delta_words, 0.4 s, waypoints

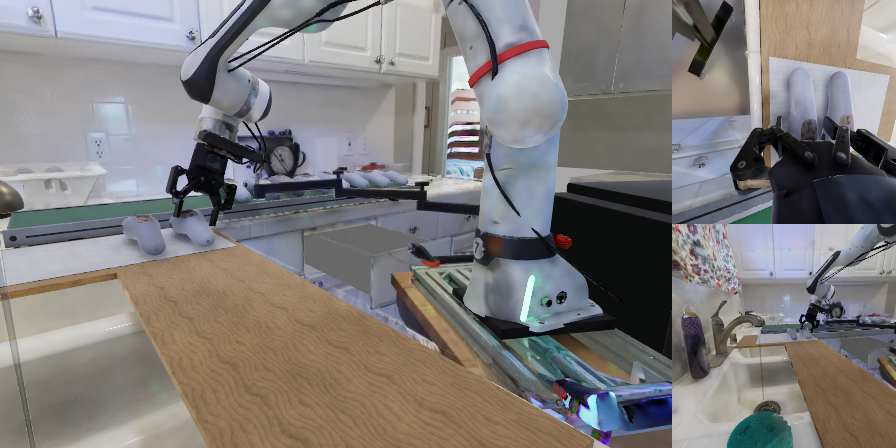R -304 184 835, -19 92 -35, -74 -37 -56, 76. Camera 237, 0 22 97, 100 0 0

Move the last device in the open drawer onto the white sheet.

R right 46 up 99 away 46 tipaway 1 ccw 7 tipleft 1 close 8
